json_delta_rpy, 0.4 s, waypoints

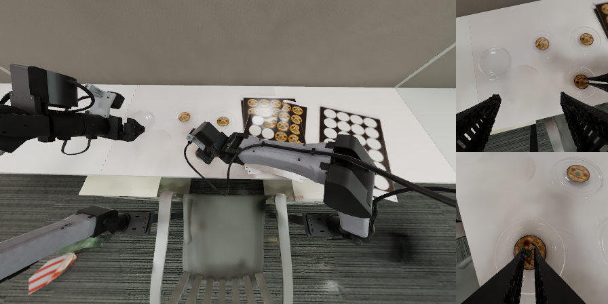R 287 120 49, 31 56 -77, 87 -49 0, 16. L 304 342 196, 54 -12 -83, -21 -98 0, 93. Camera 53 2 562, 40 0 -91, 1 -100 0

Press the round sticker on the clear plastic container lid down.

{"right": {"position": {"x": -2.1, "y": -4.4, "z": -28.0}, "rotation": {"roll": -0.9, "pitch": 0.5, "yaw": 0.0}}, "left": {"position": {"x": 0.1, "y": 0.0, "z": 0.2}, "grip": 1.00}}
